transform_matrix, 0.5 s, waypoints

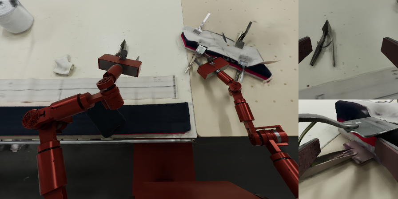R 756 -188 25, 85 44 -29, 46 -89 0, 74. L 630 246 185, 78 -9 -62, -18 -98 -9, 94. Camera 234 136 716, 30 0 -95, 1 -100 0
right matrix: 0.261 0.460 0.848 0.756 0.131 -0.888 0.441 -0.188 0.956 -0.004 -0.293 0.025; gripper: 0.074
left matrix: 0.596 -0.183 0.782 0.630 -0.182 -0.979 -0.091 0.246 0.782 -0.088 -0.617 0.185; gripper: 0.094

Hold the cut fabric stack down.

right matrix: 0.259 0.468 0.845 0.753 0.133 -0.884 0.449 -0.179 0.957 -0.004 -0.291 0.024; gripper: 0.094
left matrix: 0.597 -0.182 0.782 0.631 -0.190 -0.978 -0.083 0.251 0.780 -0.098 -0.618 0.181
